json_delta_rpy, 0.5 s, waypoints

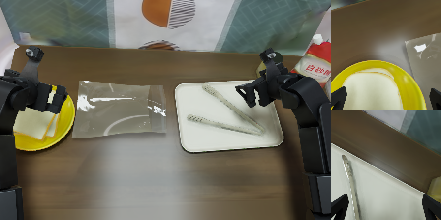R 536 -198 99, 61 35 -71, 53 -85 4, 89. L 502 357 105, 53 -18 -83, -34 -94 -1, 99. Camera 138 115 760, 42 -9 -90, -4 -100 8

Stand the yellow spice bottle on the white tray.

{"right": {"position": {"x": 23.3, "y": -81.5, "z": 11.0}, "rotation": {"roll": 5.5, "pitch": -4.4, "yaw": -33.7}, "grip": 0.90}, "left": {"position": {"x": -0.1, "y": 0.0, "z": -0.3}, "grip": 1.00}}
